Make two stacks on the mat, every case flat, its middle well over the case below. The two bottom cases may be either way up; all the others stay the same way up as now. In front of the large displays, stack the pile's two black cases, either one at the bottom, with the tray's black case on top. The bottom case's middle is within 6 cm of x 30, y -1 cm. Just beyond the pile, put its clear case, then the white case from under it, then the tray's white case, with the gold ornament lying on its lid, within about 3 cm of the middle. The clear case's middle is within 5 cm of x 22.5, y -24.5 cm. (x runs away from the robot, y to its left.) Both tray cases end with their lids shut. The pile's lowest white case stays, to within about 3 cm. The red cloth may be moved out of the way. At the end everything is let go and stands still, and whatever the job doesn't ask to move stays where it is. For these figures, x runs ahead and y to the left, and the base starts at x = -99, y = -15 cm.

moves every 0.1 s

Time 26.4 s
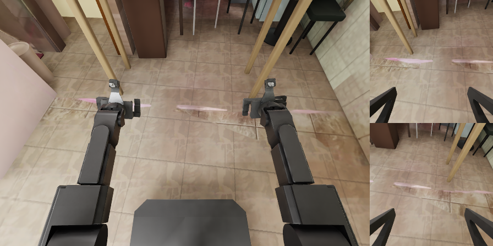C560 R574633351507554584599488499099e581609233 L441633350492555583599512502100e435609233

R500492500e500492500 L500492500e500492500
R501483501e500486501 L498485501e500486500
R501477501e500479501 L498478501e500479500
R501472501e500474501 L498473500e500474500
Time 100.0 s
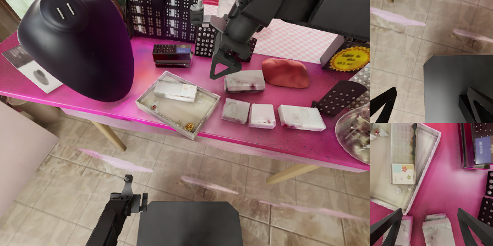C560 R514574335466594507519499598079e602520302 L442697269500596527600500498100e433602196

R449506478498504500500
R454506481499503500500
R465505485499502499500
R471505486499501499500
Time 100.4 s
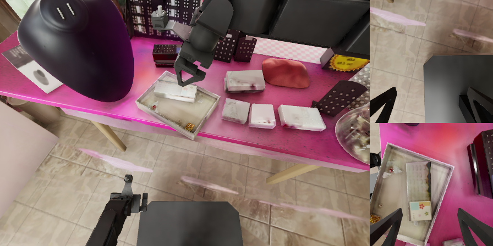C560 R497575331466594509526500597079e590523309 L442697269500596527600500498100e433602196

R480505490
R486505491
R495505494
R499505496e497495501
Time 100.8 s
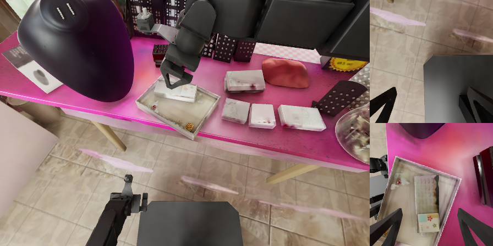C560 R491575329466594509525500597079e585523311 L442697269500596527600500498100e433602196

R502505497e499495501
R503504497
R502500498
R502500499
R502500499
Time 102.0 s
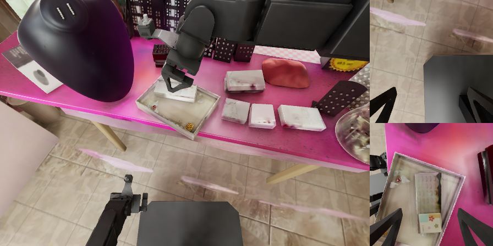C560 R492577328467594508525501597078e585523311 L442697269500596527600500498100e433602196

R500506500500500500494
R500508500500500500488
R501510500500499499488
R501510502500499499492
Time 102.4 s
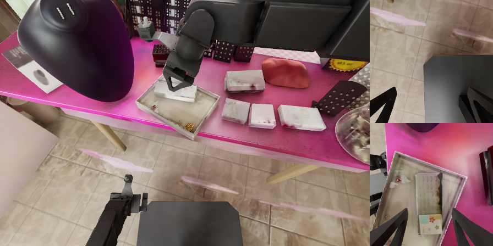C560 R492578328467594507524501597062e585523311 L442697269500596527600500498100e433602196

R501509502
R500510503
R500512502
R500513502
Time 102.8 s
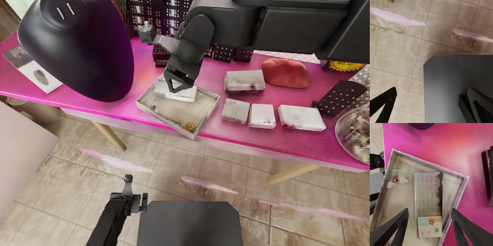C560 R492580328467594507524501597061e584524311 L442697269500596527600500498100e433602196

R500513502e498504500
R499513502500500500500
R500513502
R499511502
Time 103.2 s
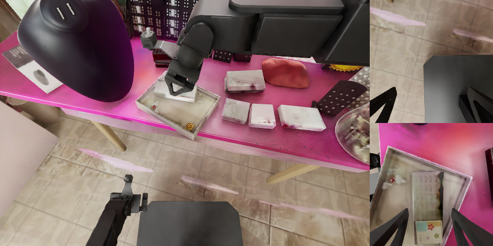C560 R492583328467594507524501597061e584524311 L442697269500596527600500498100e433602196

R499512501
R499513500
R499513501
R498513500
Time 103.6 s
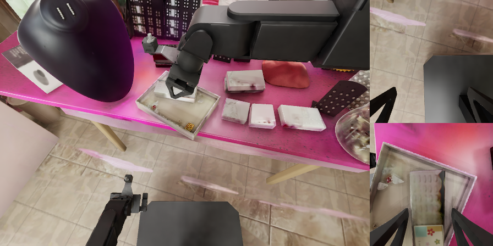C560 R492586328467594507524501597061e584526311 L442697269500596527600500498100e433602196

R498510501
R498507501
R499505501
R499505501
R499505501
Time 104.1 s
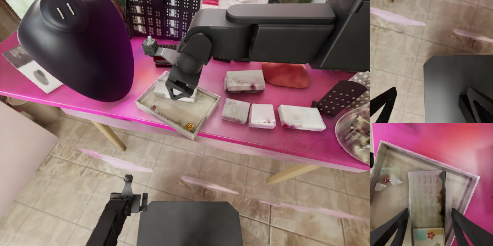C560 R492587328467594507524501597061e584527311 L442697269500596527600500498100e433602196

R499505501
R499504500
hold
hold
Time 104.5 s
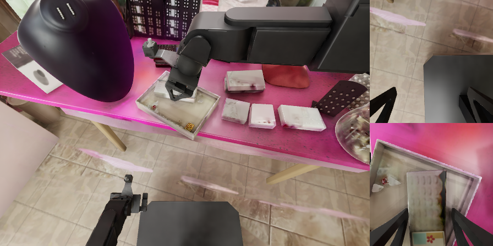C560 R492588328467594507524501597061e583528311 L442697269500596527600500498100e433602196

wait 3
R500499500500499500493
R500499500500499500493
R500499501500500500486
R500499500500500500486
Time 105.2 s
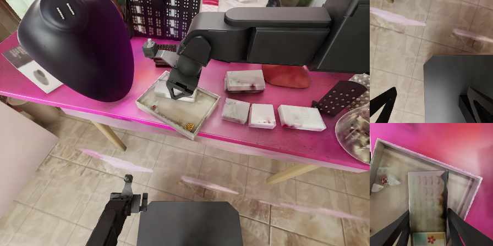C560 R492588328467594507523501597047e583528311 L442697269500596527600500498100e433602196

R500499500500500500486
R500499500500500500486
R500499500500500500493
R500499500500500500493
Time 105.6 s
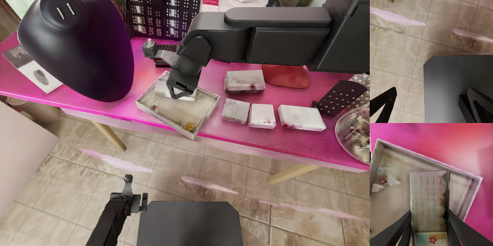C560 R492588328467594507523501597045e583527311 L442697269500596527600500498100e433602196

R500492500500500500493
R500485500
R502474500
R505464501
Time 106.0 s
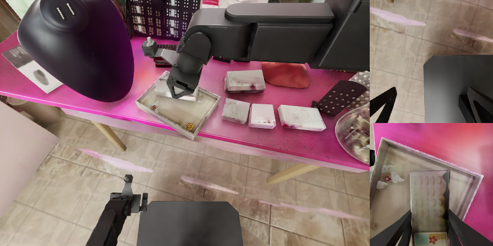C560 R492586327469595505522502597045e584526311 L442697269500596527600500498100e433602196

R514464505502497502490
R526473509502496502490
R544487512500497501490
R551491514500496501490
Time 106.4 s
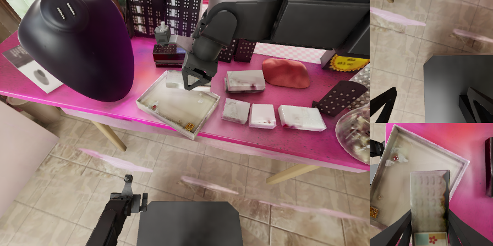C560 R505576327468595503514502599045e595518305 L443694268500596527600500497100e434599195

R557492517501495501490
R558492520501495502490
R558493520501496501490e537497476
R557494521501497500490e532499478
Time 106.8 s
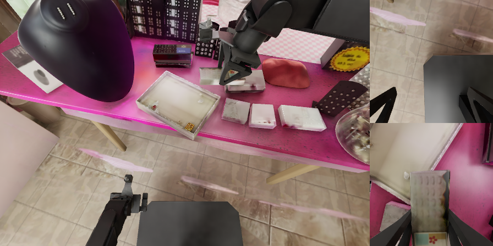C560 R526575330467594498501502600045e609515297 L443694268500596527600500497100e434599195

R549494519502498501490
R545500516501499501490
R535505512
R528509511
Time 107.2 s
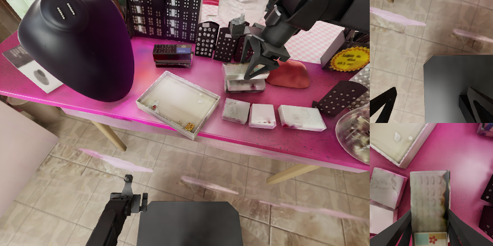C560 R541576335467594498496501600045e615515291 L443694268500596527600500497100e434599195

R516509506
R509507504
R504503503
R503501503
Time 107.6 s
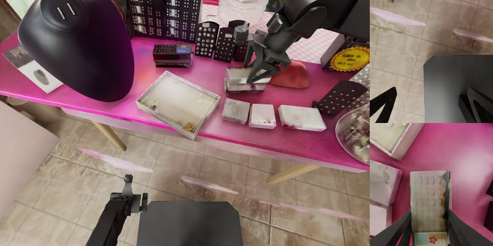C560 R543580335467594498497501600045e616517290 L443694268500596527600500497100e434599195

R503501503
R503501503
R502500502
R502499502
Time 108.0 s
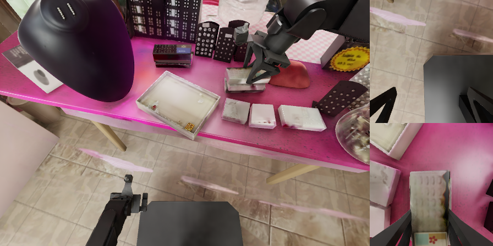C560 R543581335467594498497501600045e616518290 L443694268500596527600500497100e434599195

R503500501
R503500501
R502499501
R503500501
R503500501
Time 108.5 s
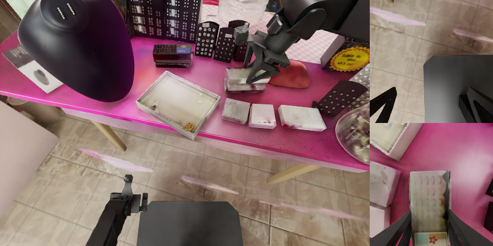C560 R543581336466594499498501600045e617518290 L443694268500596527600500497100e434599195

R503500501
R502500501
R502500501
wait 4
R500499500500500500527
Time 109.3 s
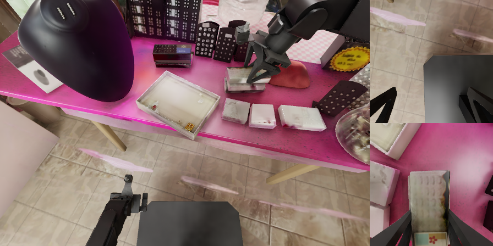C560 R544581336466594499498500600048e617518290 L443694268500596527600500497100e434599195

R500500500500500500527
R500499500500499500520
R499498500
R498497500
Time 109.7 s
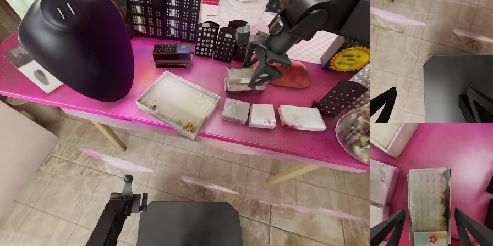C560 R544581336466594499498501600070e617518290 L443694268500596527600500497100e434599195

R498497500
R498497499
R497493499
R498487499
R497475499
R497466500
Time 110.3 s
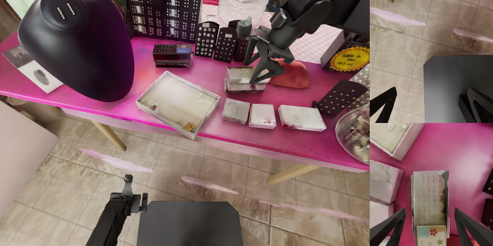C560 R544576336466594498498502600070e617516290 L443694268500596527600500497100e434599195

R494468495502496500500
R491475490501494499500
R482487480500489498500
R474495476502485497500
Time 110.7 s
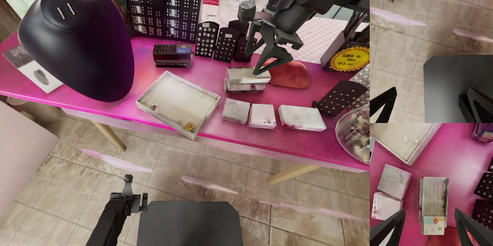C560 R541568333467594497491500600070e616511291 L443694268500596527600500497100e434599195

R463504467502478496500
R458507462503472494500
R457508461503471494500
R459509462503471494500
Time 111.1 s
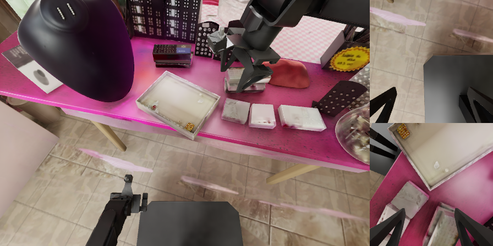C560 R526571320476597491458498591070e605512299 L443694268500596527600500497100e434599195

R460509463503471494500
R459509463503471494500
R462508465502475495500e452492521
R466507468502478496500e454490517
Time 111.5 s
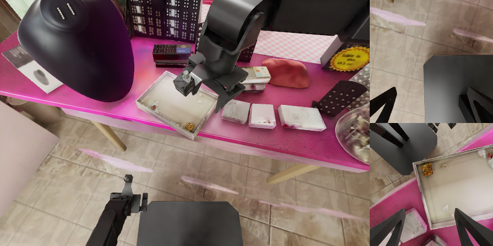C560 R511575307487598487429499570070e589512307 L443694268500596527600500497100e434599195

R476504476503483496500
R479503479502487497500
R486503484501492498500
R490503489501495498500
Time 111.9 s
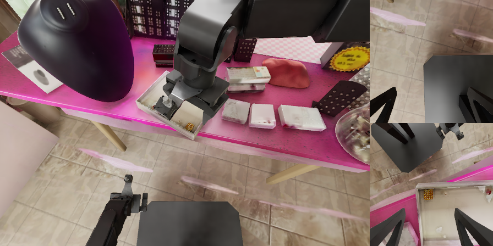C560 R503576300491599487420501559070e579511311 L443694268500596527600500497100e434599195

R496501494501497499500e491492502
R498501496e494492501
hold
R500499498
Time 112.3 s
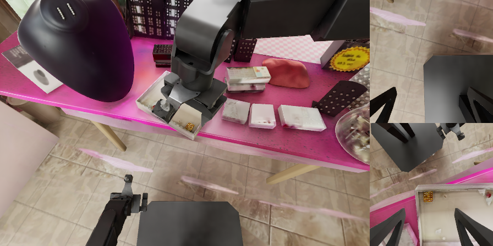C560 R503576300492599487419501559070e578509311 L443694268500596527600500497100e434599195

R500500498
R500499498
R499499498
hold
hold
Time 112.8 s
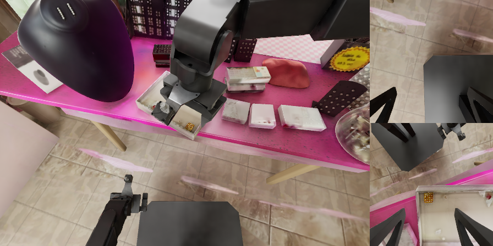C560 R503576299492599488418501558070e577509311 L443694268500596527600500497100e434599195

hold
hold
R500499500500500500493
R500499500500500500493
R500500500500500500486
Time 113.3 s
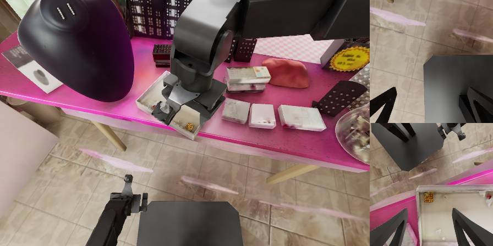C560 R503576299492599488418501558061e577509311 L443694268500596527600500497100e434599195

R500500500500500500486
R500500500500500500486
R500500500500500500486
R500500500500500500486
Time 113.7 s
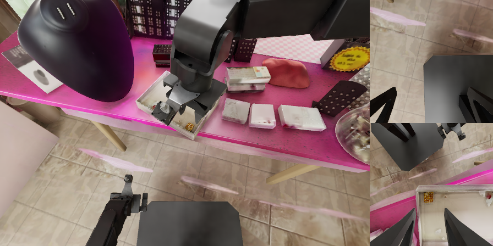C560 R503576299492599488418501558037e577509311 L443694268500596527600500497100e434599195

R500500500500500500487
R500500500500500500493
hold
hold
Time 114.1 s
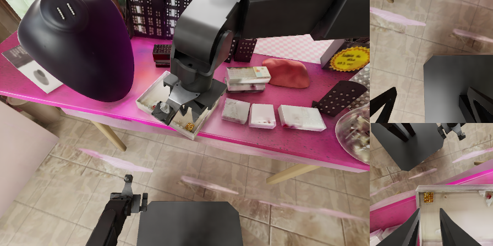C560 R503576299492599488418501557027e577509311 L443694268500596527600500497100e434599195

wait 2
R500503499
R500506499
R500507499
R500509497
